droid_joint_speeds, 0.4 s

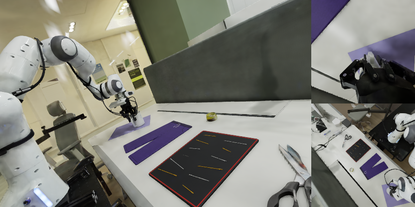R joints 24 44 15 -96 -15 139 12, 541 408 75, 1 0 -100, -56 83 -1, 44. Camera 167 -677 353, 48 86 -20, 77 -52 -37

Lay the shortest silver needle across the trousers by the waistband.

[-0.12, -0.26, 0.05, -0.06, 0.10, -0.18, -0.01, 0.50]
